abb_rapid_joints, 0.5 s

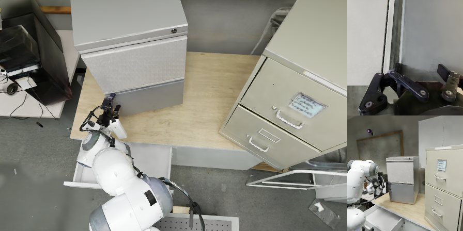R joints 5 22 29 -123 -127 119 45, 665 260 269, 96 -19 -19, -21 -9 -97, 88. Camera 196 -58 1299, 36 3 -93, 6 -100 -1
MoveAbsJ [5.4,22.0,28.9,-122.8,-126.9,119.0,45.1], vmax, fine, tool0;
g_MoveTo 87.6;

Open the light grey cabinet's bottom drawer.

MoveAbsJ [6.1,17.3,29.5,-133.5,-125.5,117.0,51.1], vmax, fine, tool0;
